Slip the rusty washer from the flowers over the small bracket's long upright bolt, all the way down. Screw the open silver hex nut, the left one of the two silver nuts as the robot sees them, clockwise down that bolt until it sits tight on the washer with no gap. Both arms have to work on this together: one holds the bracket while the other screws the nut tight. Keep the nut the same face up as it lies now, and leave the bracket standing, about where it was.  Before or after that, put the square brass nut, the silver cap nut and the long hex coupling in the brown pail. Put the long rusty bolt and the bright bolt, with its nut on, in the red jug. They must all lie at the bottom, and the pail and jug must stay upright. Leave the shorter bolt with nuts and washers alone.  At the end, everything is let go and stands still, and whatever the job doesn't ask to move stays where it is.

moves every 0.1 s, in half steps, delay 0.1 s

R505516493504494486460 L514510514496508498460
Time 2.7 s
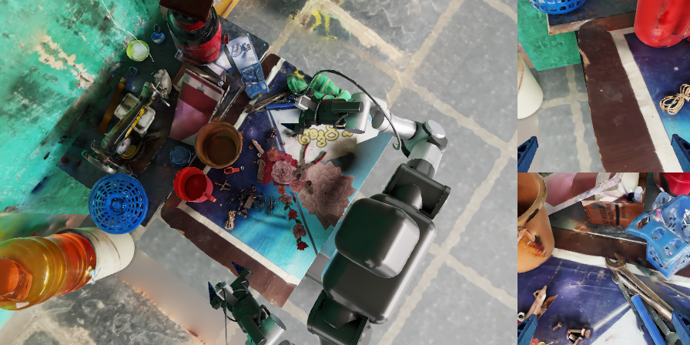C583 R522828351420556520527504596104e636801318 L463830206444557560573501568104e553804129

R510532487507490474460 L526522530495516497460
R514546482509482460460 L544536549492528496460
R520560477512476450460 L556546561489536493460
R520564477511472446472 L566554570491544492467
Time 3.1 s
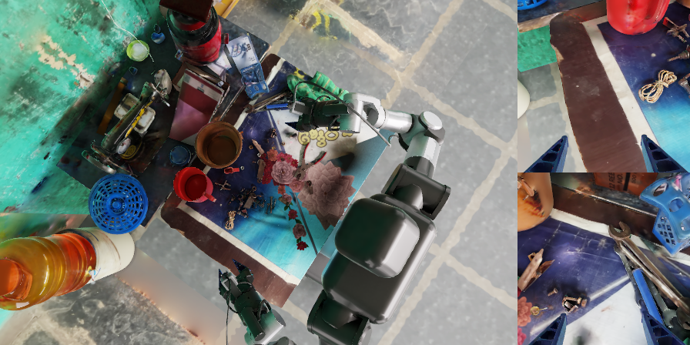C583 R525837347433573516517494598051e631797324 L470836213455562564583502556049e549803129

R520568474508470445488 L571558577493548495484
R520564474503468446500 L572560578496546495500
R522566473501466446500 L573560580501548494500
R520564477500466449500 L572560578505548496500
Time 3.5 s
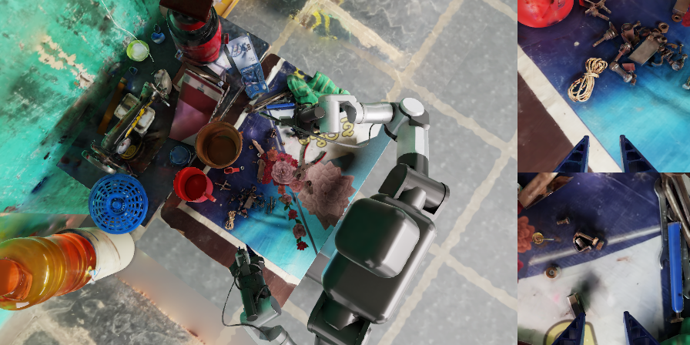C583 R530851342465593508489488599031e615792333 L485848230482566573597501524025e540805131

R520564474496468450500 L569560578508546497500
R515550480495474461500 L565556573510542497500
R510538484494480469500e440484501 L560552567512538499500
R507520492498490484500e468478508 L547540550510528500500
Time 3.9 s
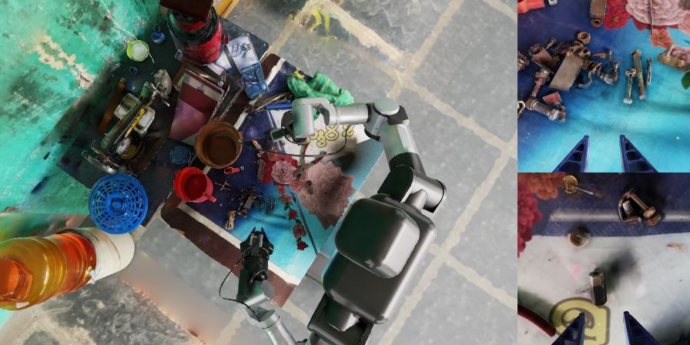C583 R534863337496600500465498594031e598792333 L499859246508561579599500490025e532810138

R500504503 L533530538509520498500
L516516520504510499500e480500510
L505506506e485492497
hold
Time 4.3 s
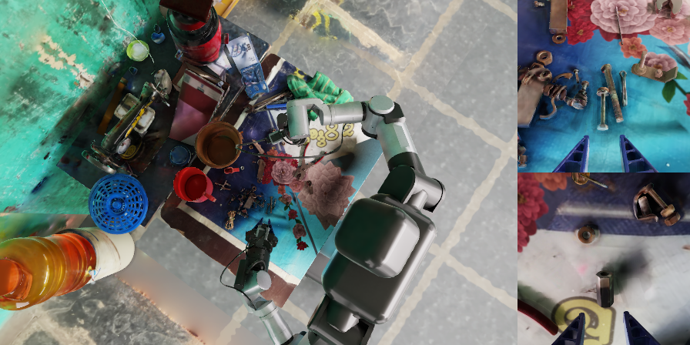C583 R535865336501600500462500593031e595790334 L505864252518557580597501478025e529812143

hold
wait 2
R501514502 L500512510
R502526503 L500524520500504500500
R506538501 L501536524
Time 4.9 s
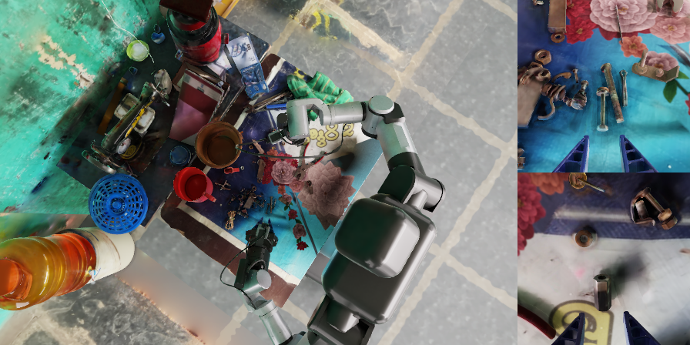C583 R534866337500600501462499593031e595790334 L505866253519557580597501477025e527812144

R507542499 L503538526e477506523
R507536499e499502498 L505534519e477498516
R504530499e497498500 L503530510
R502514503 L502518506
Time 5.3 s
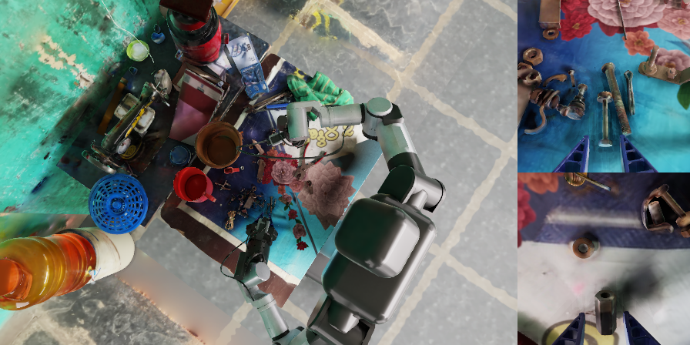C583 R535873336500600500462500593031e595792333 L506873258520557580597501476025e524814148

R501504502 L502506503
R501502502499500498469 L502506496499502498475
R501502502499500498469 L502506496499502498475
R502502499500500500483 L500506497498500501489
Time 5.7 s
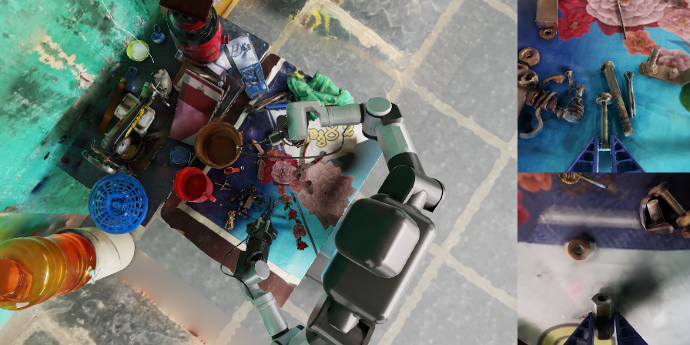C583 R535874337500600500462500593016e595791333 L506873259520556580597500475011e524814149

R502502499500500500486 L500506497498500501491
R502502499500500500486 L500504497499500498491
R502502499500500500486 L500504497499500498491
L500506497
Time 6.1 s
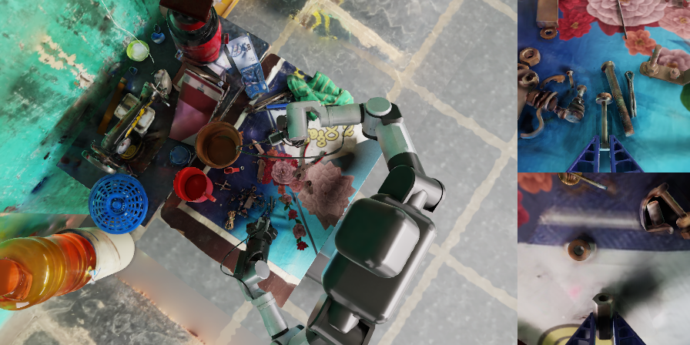C583 R535874337500600500462500593015e595791333 L506873259520556580597500475010e524814148

L500504497
L500504497
L500504497
L500504497
L500504497
L500504497
L500504497
L500504497
L500504497
L500504497
L500504497
L500504497
R500480500 L497486487
R500460500 L495466478
R473432498502512509490 L472428487494494499491
R447414491504524518490 L455404498489488496491e445458485
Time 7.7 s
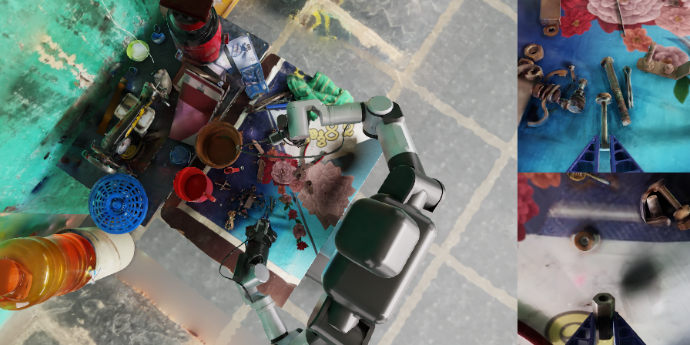C583 R535869336500600500464500593015e595790334 L505869256520558579597498477010e522811147

R416414484507534528490 L432396523482482496491e421462519
R398420481506544533490 L420402540475476494491
R392426473502542534490e464484500 L414398553478472497491
R391428474499540534490e458480498 L413400548478470497491
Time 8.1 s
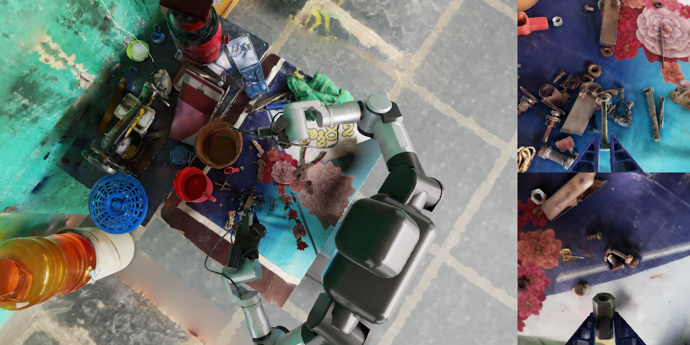C583 R518853333481598506494493600015e590787334 L490851259511570570599490495010e507804152

R391434474498534530490 L414402550479470499491
R387440470497528525490 L412404549479468499491
R384446469496522518490 L413410548479464499491
R383452468496516511490 L409412549479462499491
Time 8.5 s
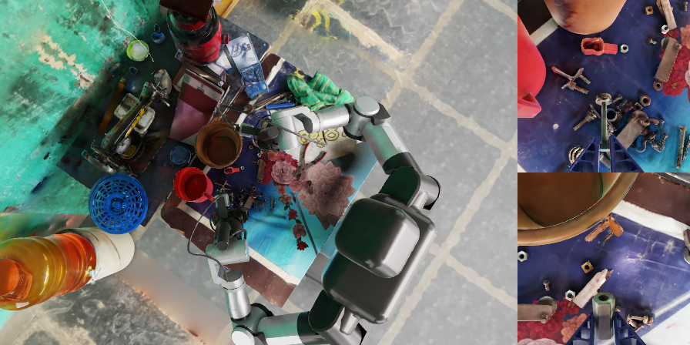C583 R495840327464593511520496598015e578785330 L472832268496582557597489523010e491793172

R382466471497514505490 L403422548480456500491
R382474471497512502490 L395432547480450503491
R408518481498508501490 L397468541479448506491
R431556493498506501490 L396496536482444509491
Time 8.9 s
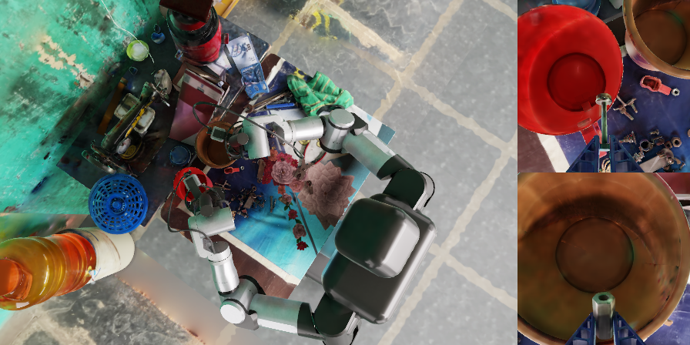C583 R470835320461591512529500596015e558779318 L450818277477589539583496556010e485778196

R464586506 L425544528488462507491
R476586509 L450574524494480502491
R489574509 L470594514497490500491
R492554506 L481592512
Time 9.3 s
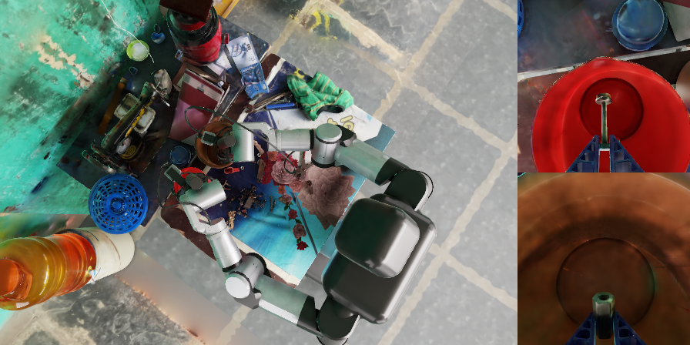C583 R462852320461592512530501595015e550780308 L435829283465590525566505575010e489772212

R494524505 L489580509
R498504501 L493562508
R496496501501500502515 L497530505
R496496501501500502515 L502506503
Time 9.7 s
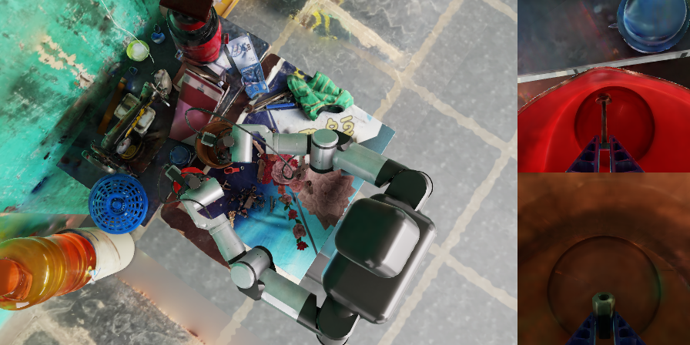C583 R462857321462592512531500595016e548780304 L432844284465591524566505575010e493775217

R497496500500500500512 L501496504
R498496501 L501496504
R497496500
hold
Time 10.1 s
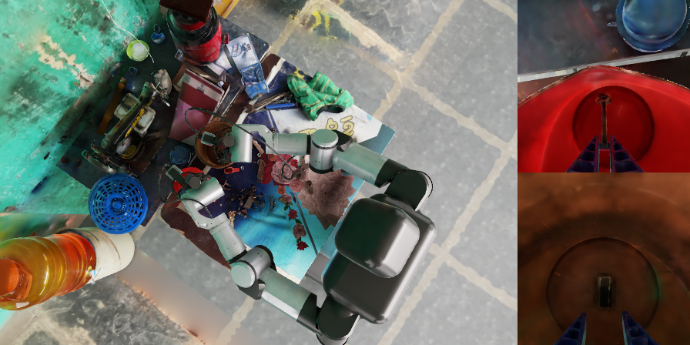C583 R461857321462592512531500595029e548780304 L432844285465591524566505575010e493775218

hold
L500498503500500500514
L500498503500500500511
L502500503500500500507
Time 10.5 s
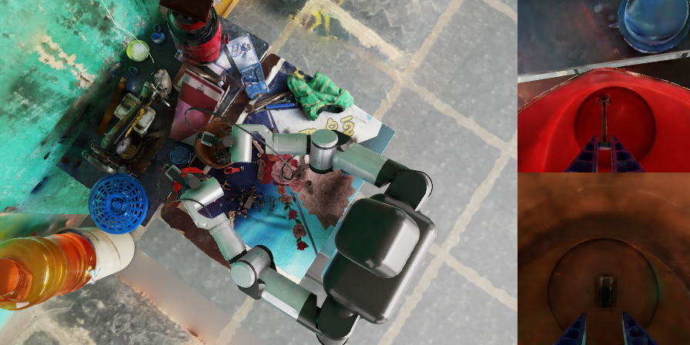C583 R461857321462592512531500595029e548780304 L432844284465590524565505575016e493775218

L504500502
hold
hold
hold
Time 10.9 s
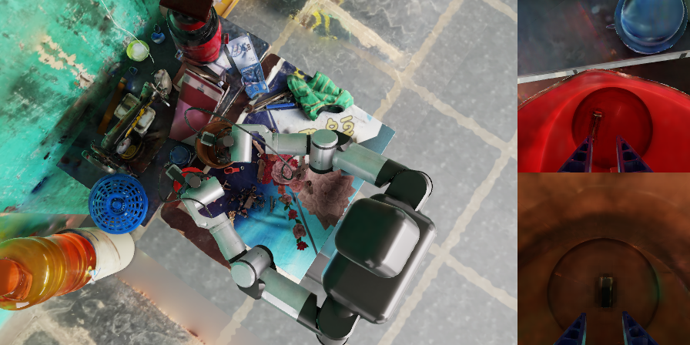C583 R461857321462592512531500595029e548780304 L432843285465590525566505575020e493775218

hold
hold
hold
R506478498 L503480498
R510456497 L506458495
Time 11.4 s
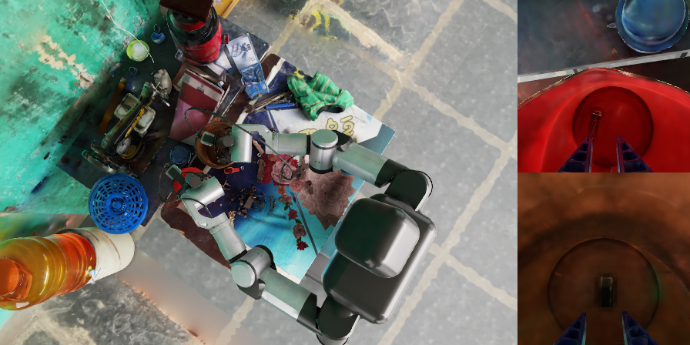C583 R461856321462592512531500595029e549780305 L432843285465591524565505575020e493775217

R516424498 L513422490
R523400494498502501500 L523398487502502499500
R543402494486530501490 L553414476506510501500
R563418496473556501490 L583440463508514501500
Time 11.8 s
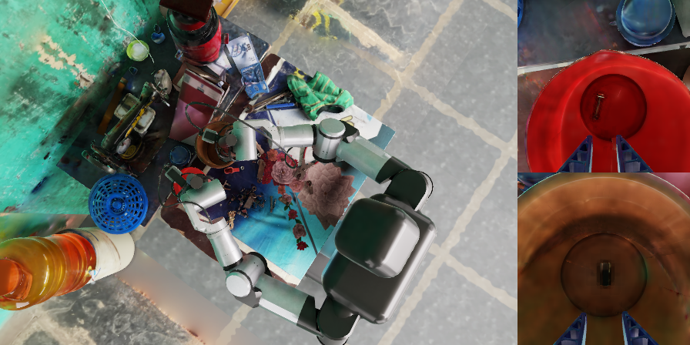C583 R466839320463592512537503593027e553778313 L437828281466591524566505575020e489774210

R574452500467570500494 L605490453509520498500
R577478503465578497500 L609518457512526499500
R569502504465580494500 L609544457514532499500
R559512507466582496500 L606552460518534501500e517556382
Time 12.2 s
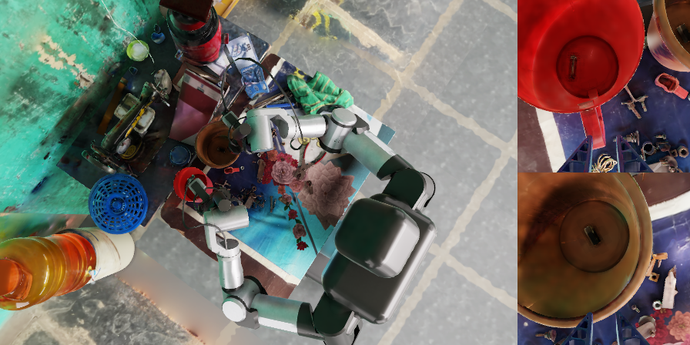C583 R481830319469595507580522556020e561781321 L458827272472589536576499564020e487785190

R547532508468584495500e536522520 L604560461520536502500e530552380
R537544511471584492500e534518517 L606566463521538504500
R528558513474584490500 L604570464524538504500
R521568511473586491500 L601570463525538506500
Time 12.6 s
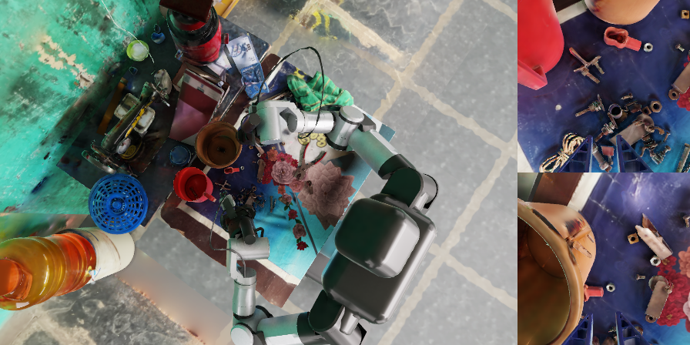C583 R489837321476597502597524491020e567786323 L479839265482581556591493541020e494796166

R514578512474586490500 L601574463525536509500
R510584513476588489500e507528487 L601576463526534510500
R506586511479584489500e500522484 L595570466526530510500
R504588512482578486500 L586566467523526510500
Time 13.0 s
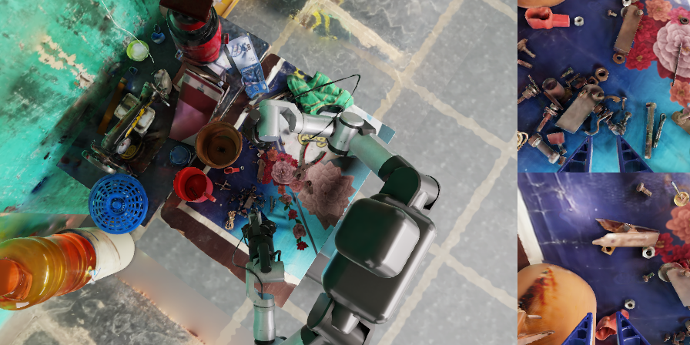C583 R491852323482598498570511430020e569792320 L499854259493566574599495513020e509801144

R503568508487558490500 L563552473516520508500
R505546506491538492500 L542540479511512504500
R504522505495518497500 L518518491505506503500e520502490
R501506502 L505508493e512504496
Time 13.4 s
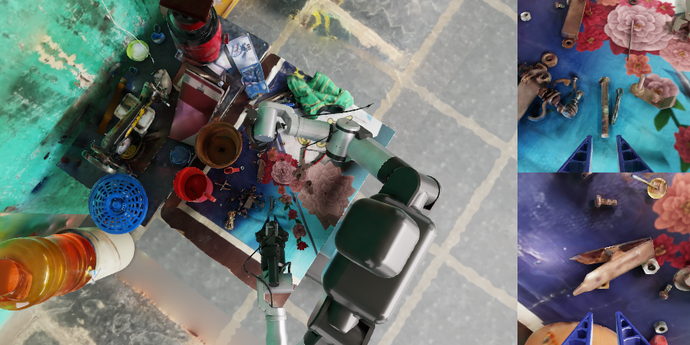C583 R491864325487599495540500408020e567795316 L511863255500557582600500500020e518800136

hold
hold
hold
R501514502 L497512510
R498528501502502499500 L496528518
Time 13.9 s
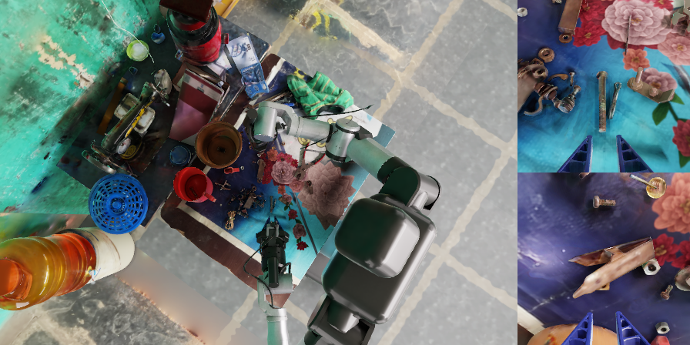C583 R491865325486599494539500408020e567795316 L511864254500557582600500500020e519801136

R500538500 L497536522
R499540498 L497538522
R500532500 L498532517
R500526500 L497526512
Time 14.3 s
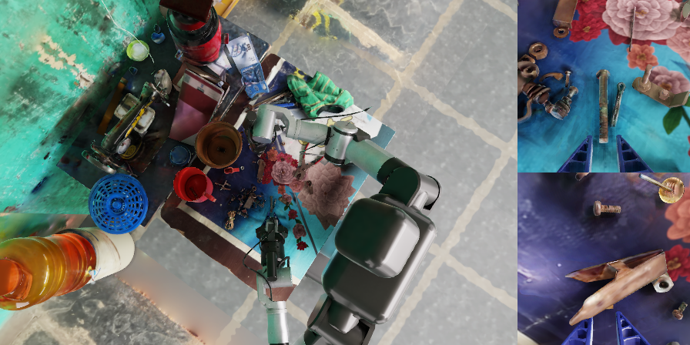C583 R490872325487599495538500408020e566796314 L511871259500557582600500500020e519806140

R500514500 L499514508
R502504499 L500504503
R500500500500500500481 L500500500500500500480
R500500500500500500481 L500500500500500500480
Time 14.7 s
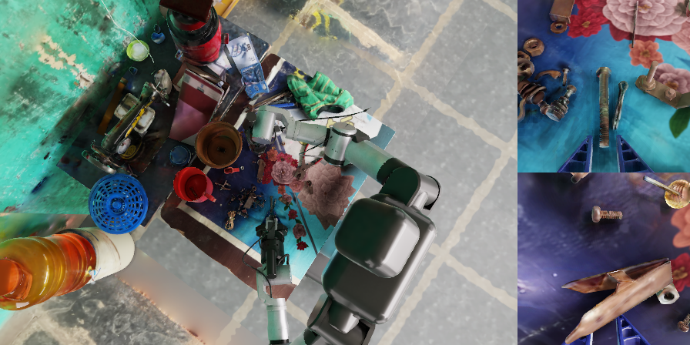C583 R490874325487599495538500408016e565796313 L511873260500557582600500500014e519807142

R500502500500500500489 L498500501501500502493
R500502500500500500489 L498500501501500502495
R502500499500500500489 L500500500500500500495
L500500500500500500495
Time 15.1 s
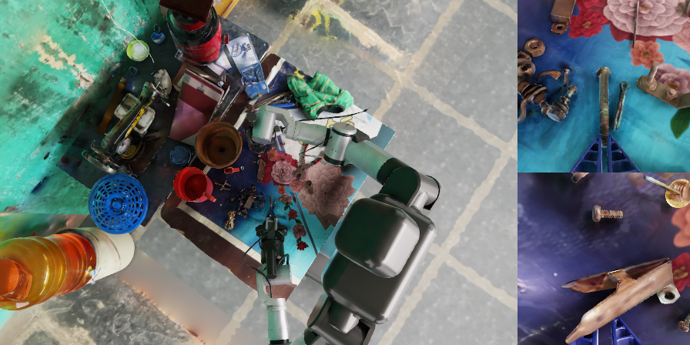C583 R490874325487599495538500407012e565796313 L511873260500557582600500500006e519807142

hold
hold
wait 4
R501480502 L500480490
R502458503 L500460480
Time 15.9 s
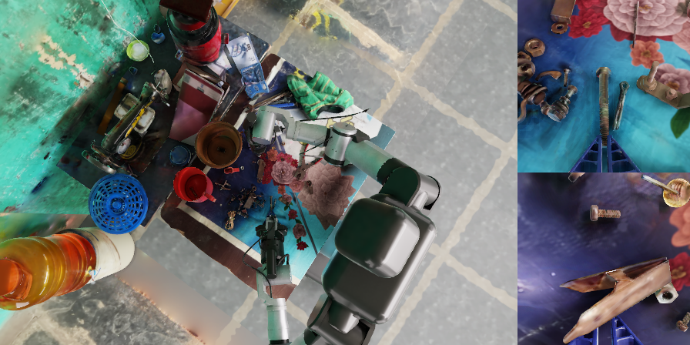C583 R490873325487599495538500407012e566797314 L511873259500557582600500500006e519806142

R504424502505478509490 L476428486492502509495
R507402499510454515490 L455406495482506516495
R510398500516434520490 L429394523478510527495
R512400499520420525490 L414402540470514534495
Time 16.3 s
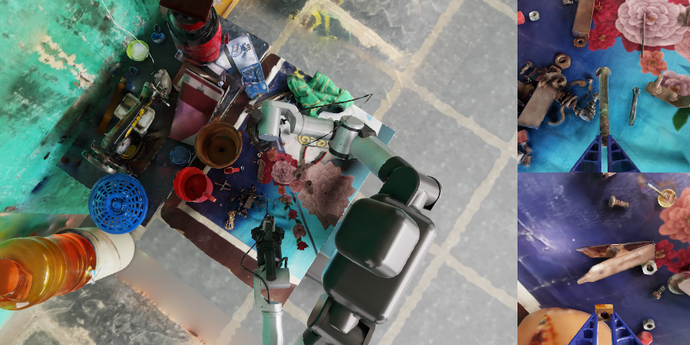C583 R492858325482598496559508419012e571795320 L504859257497565576600508497006e512800142

R508412497524418524490 L409398549469516535495
R498420494529418523490 L407398550469516532495
R481436489532416521490 L405404547468518530495
R464446490535418518490 L404406546467518529495e437430626
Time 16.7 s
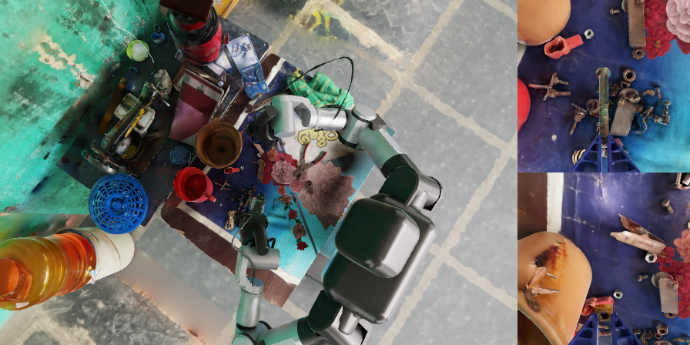C583 R493840324467594498591531472012e578791327 L486840265489581558594527480006e492791162

R448460485536418517490e475458510 L401408545465516527495e455428624
R438470486538418516490e464460503 L401410545466514524495
R430484489540420512490 L393420539468514520495
R421490484541420511490 L389426537471514518495
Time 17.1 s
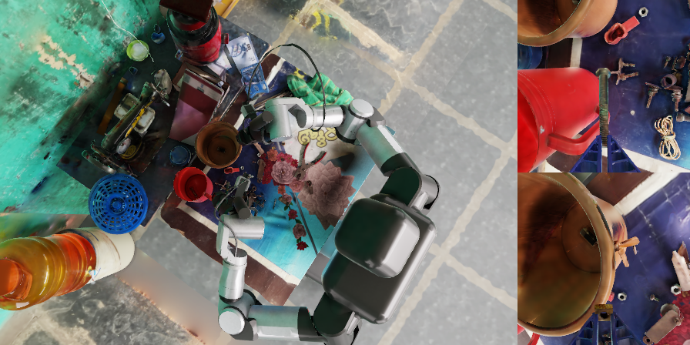C583 R482833321457590500582540541012e573784328 L466822274479590538584537459006e483775188

R417494482543420509490 L381450530476508514495
R414498484546422510490 L380472526477506510495
R422532488537440509490 L407528518487500506495
R431566491527458505490 L440570514494496502495
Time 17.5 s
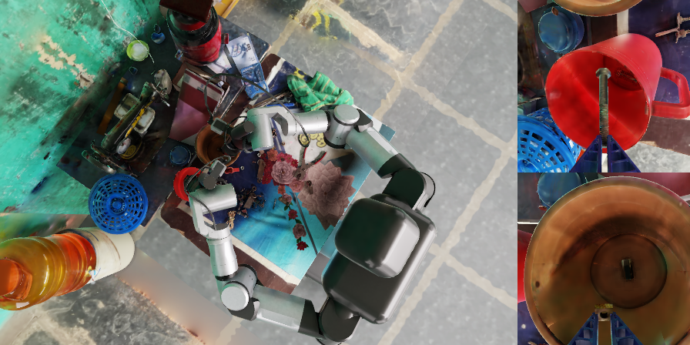C583 R465834318450586501540522589012e561779322 L442814280472593524576536446006e485763206

R455588498513480500490 L468596508
R468588502 L479598506
R481574505 L487584503
R485556504 L491566502
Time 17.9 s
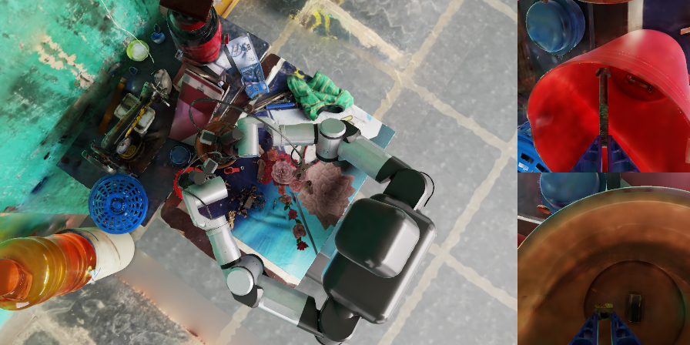C583 R456851317449586501526515595012e554781312 L435832283472593522576536445007e489768213

R490526503 L494534502
R497506500 L499512498
R494494499500500503518 L497498500501500502514
R494494499500500503518 L498498501501500502512
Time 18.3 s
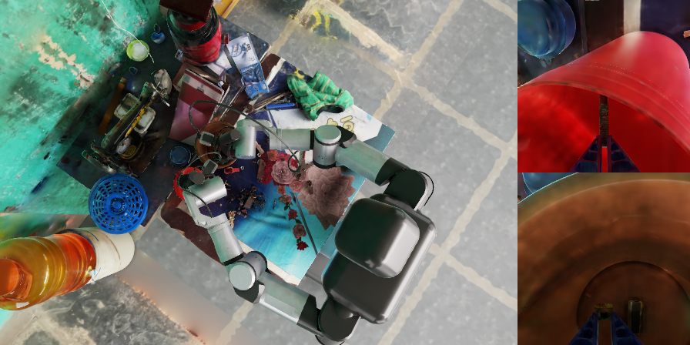C583 R455857317449586501527515595013e551782308 L435839283472594521576535446008e491770216

R498498501500500500514 L496498498500500500508e497490500
Le498490501
R496496498 L493496498
R498498497
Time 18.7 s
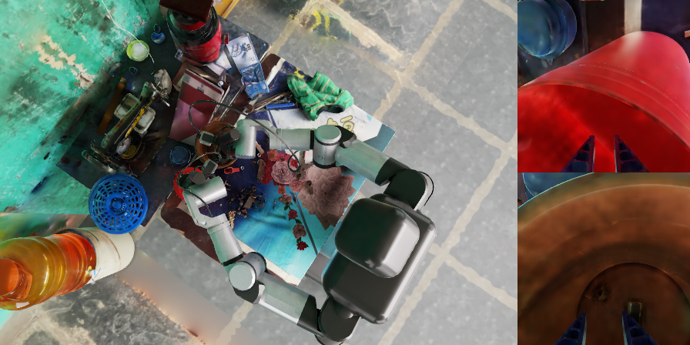C583 R454856317449586501527515595029e551782308 L434839283472593521576536445017e490770215

hold
hold
hold
hold
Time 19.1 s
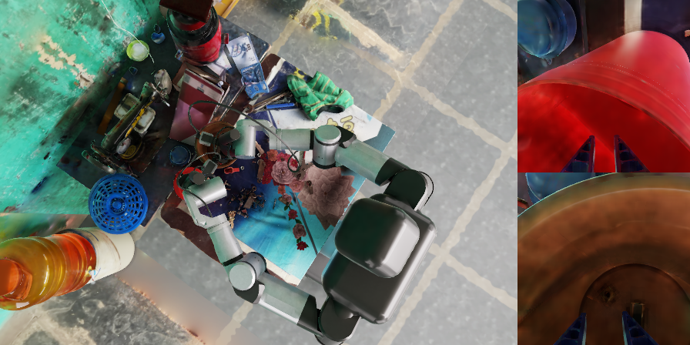C583 R454856317449586501527515595029e551782308 L434839283472594521576535445017e490770215

hold
hold
hold
hold
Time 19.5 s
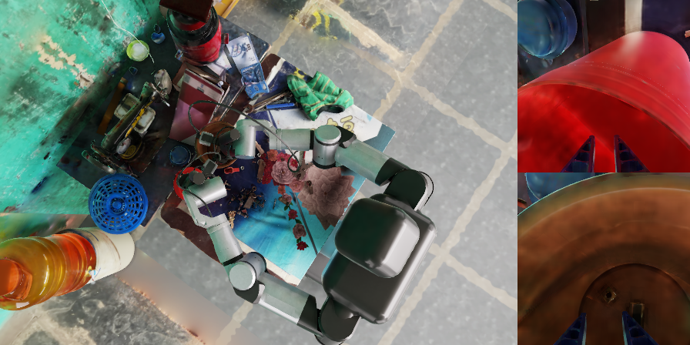C583 R454856317449586501527515595029e551782308 L434839283472594521576535445017e490769215

hold
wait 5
R506478501 L503478498
R511458501 L506456495
R522424503 L525424490503490498500
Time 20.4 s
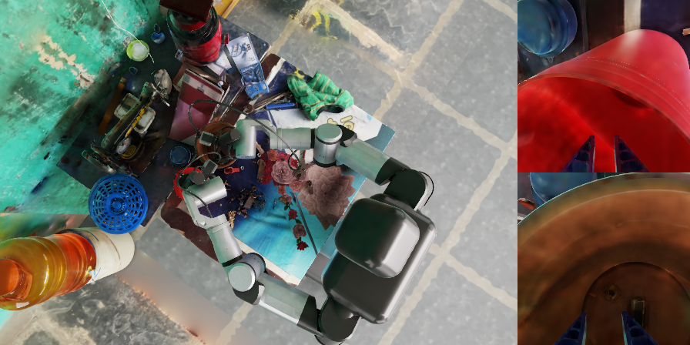C583 R455853317449586501527515595029e552781310 L435836283472594521576535445017e489768214

R532400498 L546406484506478495500
R553404496511480489493 L579442478514450489513
R578422492519462475493 L609490473521424481513
R587456495521450468500 L625530470518426481507
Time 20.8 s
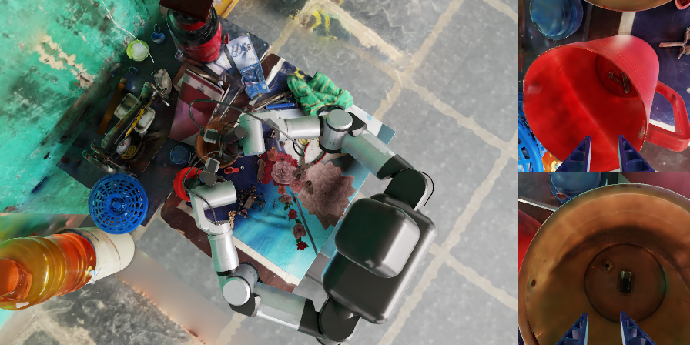C583 R465836316455589500519509598025e557777319 L446823278472594520591532473026e486766207

R592486497523444464500 L629542472516432482500
R591524499520438464500 L631554476513442484500
R582544501517432466500 L623556482511452489500e505536483
R576580506514430469500 L620558484511458489500e505528491
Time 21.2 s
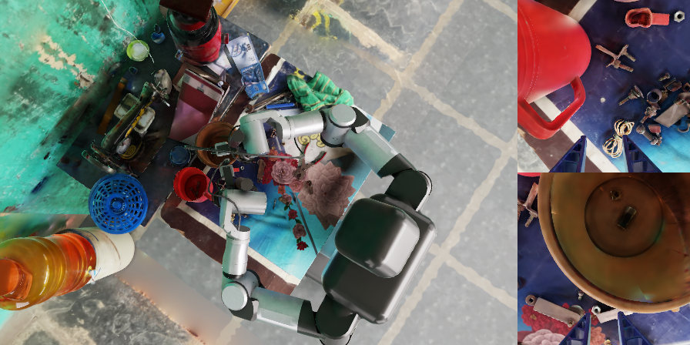C583 R484835315479598500474495596022e558772322 L472832273475595518595521524029e486776201

R566602506509428473500 L612560480508462491500
R552608505504438479500 L613564482508462491500
R539602505503448485500 L617564484507464489500
R528576506503464490500 L617564484505466491500e524536517
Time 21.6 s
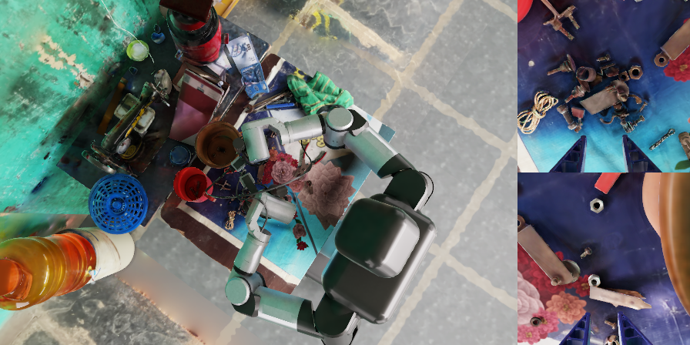C583 R496855316496600500429498571022e559778321 L495845270476596517583511555029e489785201

R521552504501478494500 L617564484507466492500e525530521
R508524504500490497500 L610562484507468492500
R506508501 L609562483505468491500
L583546486505474493500
